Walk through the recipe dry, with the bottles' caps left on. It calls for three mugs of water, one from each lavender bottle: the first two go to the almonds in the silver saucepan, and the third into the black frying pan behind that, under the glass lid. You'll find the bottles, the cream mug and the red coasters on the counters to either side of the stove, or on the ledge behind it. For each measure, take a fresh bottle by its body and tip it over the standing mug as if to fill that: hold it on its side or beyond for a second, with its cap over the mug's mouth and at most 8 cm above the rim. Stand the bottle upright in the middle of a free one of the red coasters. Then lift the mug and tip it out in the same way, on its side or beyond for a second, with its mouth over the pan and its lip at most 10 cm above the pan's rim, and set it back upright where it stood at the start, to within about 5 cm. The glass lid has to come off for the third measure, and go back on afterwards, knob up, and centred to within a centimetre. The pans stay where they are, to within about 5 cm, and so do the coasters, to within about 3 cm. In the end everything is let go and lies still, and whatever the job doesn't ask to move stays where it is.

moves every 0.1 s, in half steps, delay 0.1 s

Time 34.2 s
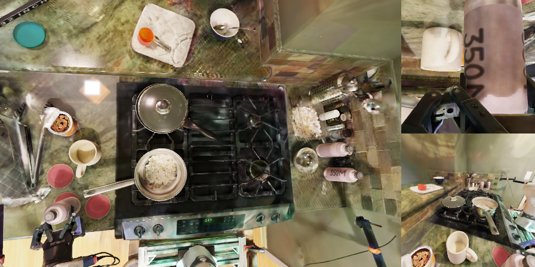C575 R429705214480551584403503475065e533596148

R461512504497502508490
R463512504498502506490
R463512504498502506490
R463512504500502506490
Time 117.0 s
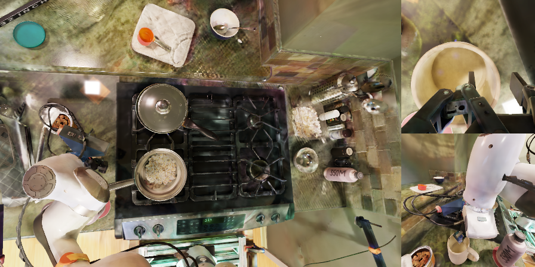C575 R450718255508598520593500463046e519605163

R498470493
R496440486
R502400488497504501500
R509368486497508503500
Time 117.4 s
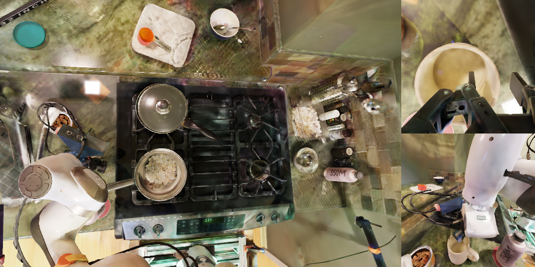C575 R450715256509598520593499463046e520605163

R542366512494520506534
R574378538491530508534
R588410553491532508530
R586440557490532509520
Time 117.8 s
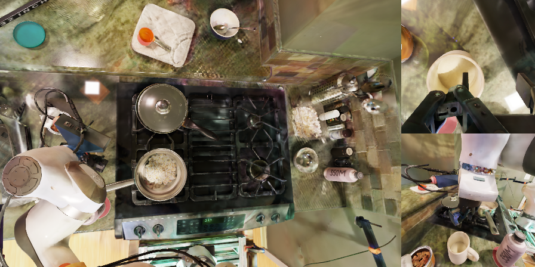C575 R458694261510598517587499451069e527601162

R571460547490530509510
R543476527490522509500
R538476526490520509500
R538474530490522509500
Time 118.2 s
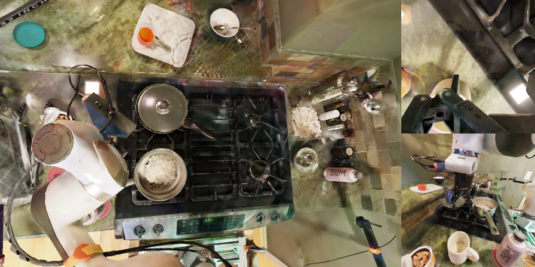C575 R469688269510599513580500440080e530601164

R547472541490526509500
R536478536492522510500
R539478541492522510500
R540478543492522510500
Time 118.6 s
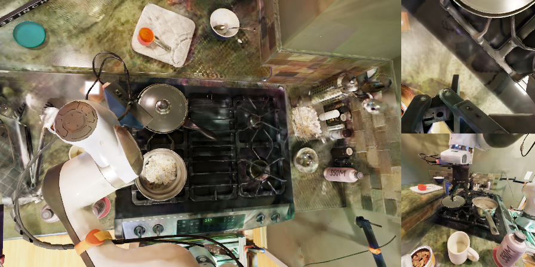C575 R477684275509599510573500432080e531601166

R546476550492526510500
R535480541493520508500
R538480545493522508500
R539478547495522509500
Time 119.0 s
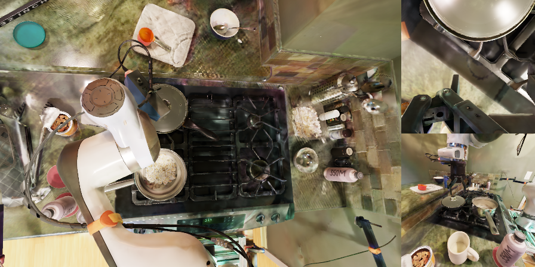C575 R486681282508599507564500423080e531602169

R545476553495526509500
R536480544495520509500
R537482546495522509500
R540482550495522509500
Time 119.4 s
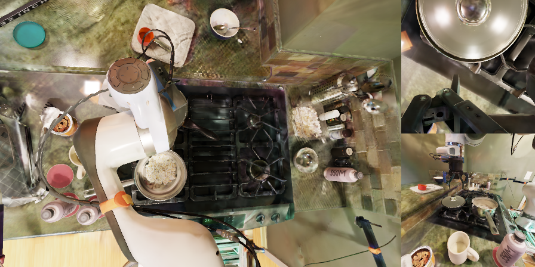C575 R495677288506600504555500416080e531604173

R541482552497524509500
R536484548497520509500
R526498541497518509500
R516508535497514508500
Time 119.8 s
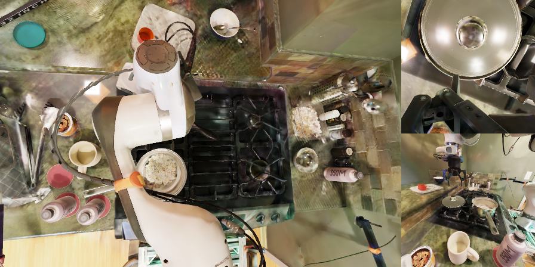C575 R504675295505600502544500410080e531607178

R509516529497512508500
R506516525496510507500
R504514520497508508500
R500510519498506506500
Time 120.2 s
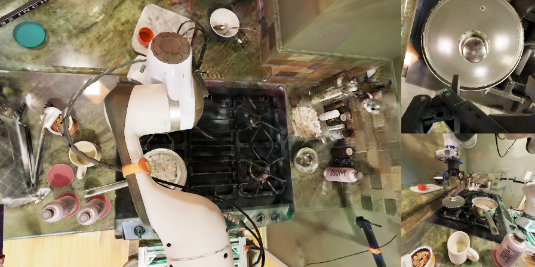C575 R509677299504600501538499407080e530609182

R499506516498506506500
R497504516498504506500
R497504516499504508500
R497504514499504508500
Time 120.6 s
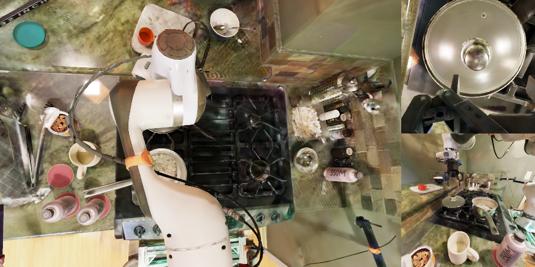C575 R510679301504600500536498407080e530611184

R493502508499502508500
R489500507500502506500
R486498504500500506500
R484498503500500506500
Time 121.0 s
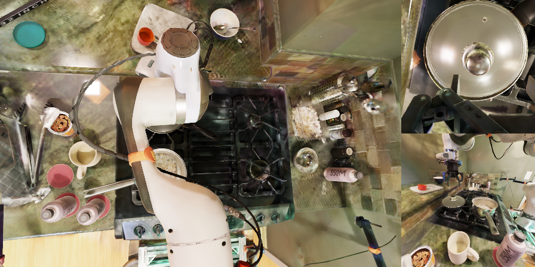C575 R512679302503600500534498406080e530611185

R484498503500500506500
R485498501500500506500
R489498502
R494498500
hold
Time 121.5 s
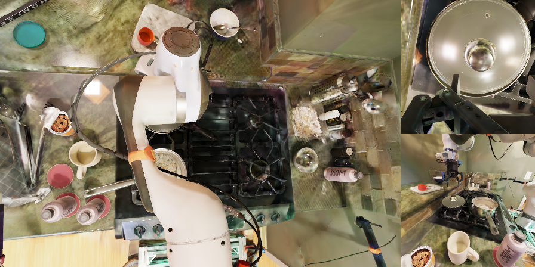C575 R510679303501600500533499406080e530612186

hold
hold
hold
hold
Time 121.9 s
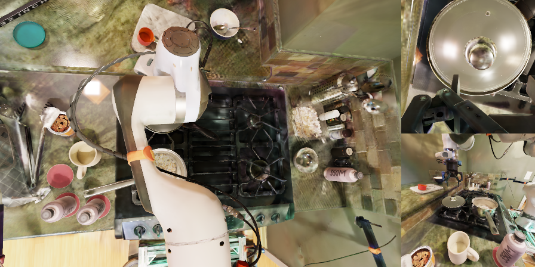C575 R509679303501600500533499406080e529612185

hold
hold
hold
hold
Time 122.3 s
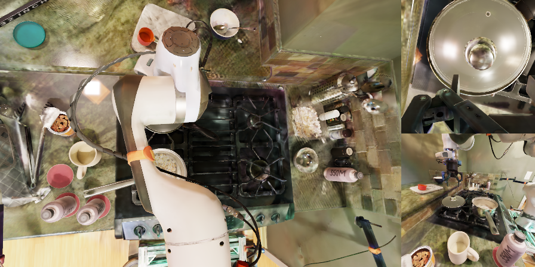C575 R510679303501600500534499406080e529612186

hold
R498532499
R496562501
R496584501
R494576504
R495570502
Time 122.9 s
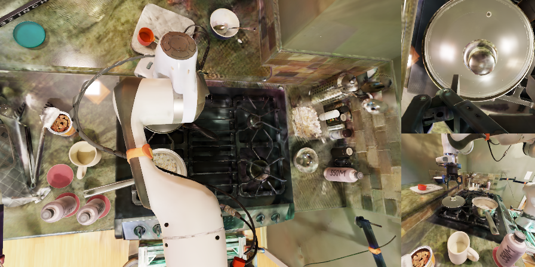C575 R510686302501600498534498406080e528613186

R493556502
R494548500
R494542500505498504500
R494536500505498504500
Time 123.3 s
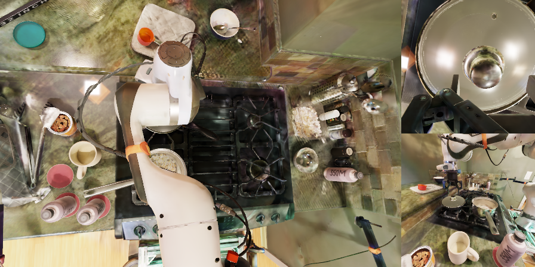C575 R510694303502600498534497406080e527614187

R494530500
R492526499
R491524501
R491524501
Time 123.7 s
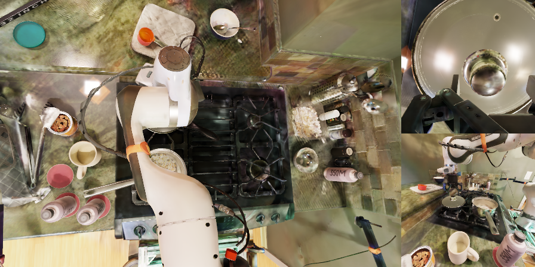C575 R510699302502600498534497406080e526614187

R493526502
R493520502
R493516502
R493510502
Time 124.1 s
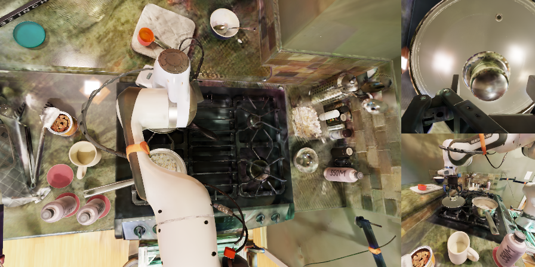C575 R510701302502600498534497406080e526615187

R493506502
R493506502
R493504502
R494504500
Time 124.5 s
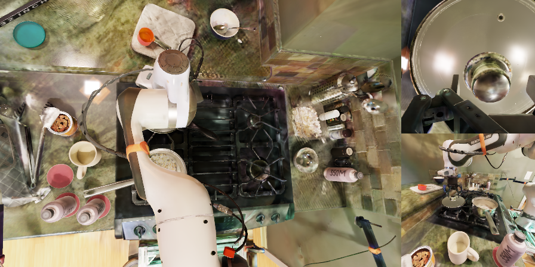C575 R510702303502600499534498406080e526615187

R495500496501500503460
R498496495499500502460
R499494496499500502460
R501494496499500502460
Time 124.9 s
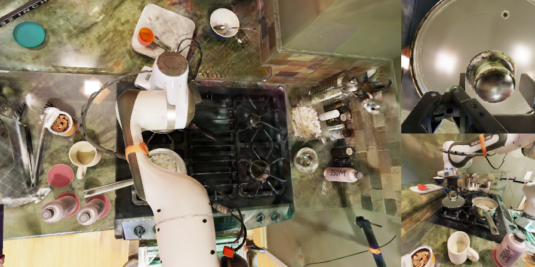C575 R509703303501600500535499406060e526615187

R503496497499502502460
R503498497499500502460
R503498499500500500460
R503500499500500500460
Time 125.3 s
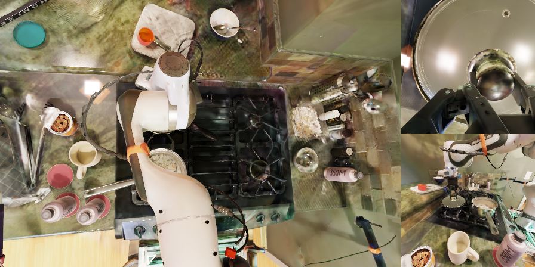C575 R509702303500600500535500406044e527614186

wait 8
R500472494
R500444487
R518412477500502500490
R539386465499504497490
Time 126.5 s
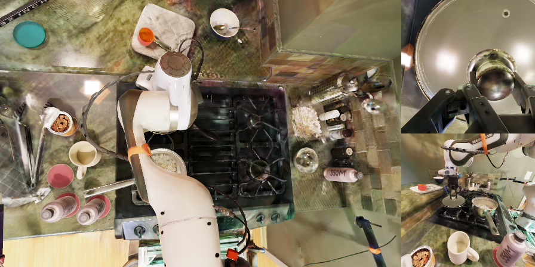C575 R509700302499600500535500406044e528613186

R567396466499508497490
R584418470497512497490
R596446473497516497490
R570472480498512495490
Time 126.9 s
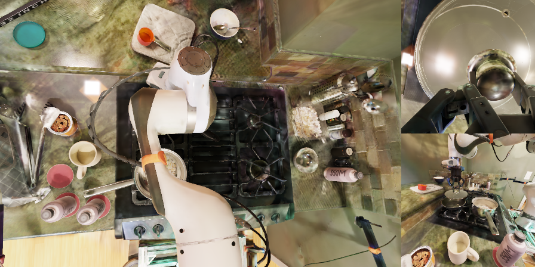C575 R519686299498600501532501405044e534607181

R570484486498512495490
R575486490498512495490
R588482496498514495490
R570480499499510496490
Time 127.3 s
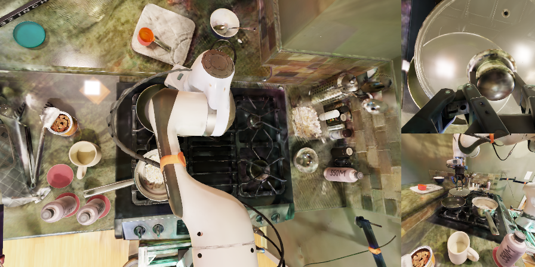C575 R529686297499600500527500404044e537605179

R575478498499510496490
R579478497499510496490
R589480499499512496490
R570480499499508496490
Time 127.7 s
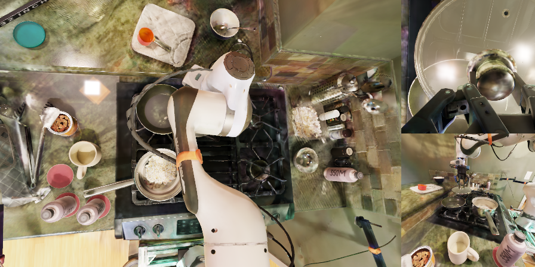C575 R540685298499600500521500402044e540605179

R574482500499508496490
R578482501499510496490
R588482502499510496490
R569482502499508496490
